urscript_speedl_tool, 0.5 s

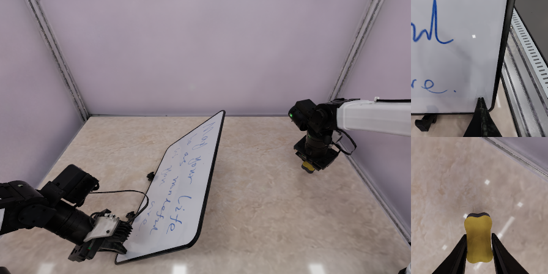R 341 504 458, 30 92 25, 57 4 -82, 37. L -201 520 201, 66 74 -13, -18 -2 -98, 0. Camera 583, 0 65 76, 100 1 0

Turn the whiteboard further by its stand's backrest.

speedl(in_tool([0.040, 0.039, -0.192, 0.57, 0.43, -0.66]), a=5) # right
rq_move(255) # right
speedl(in_tool([-0.021, -0.154, -0.118, -0.03, 0.00, 0.06]), a=5) # left
rq_move(102) # left
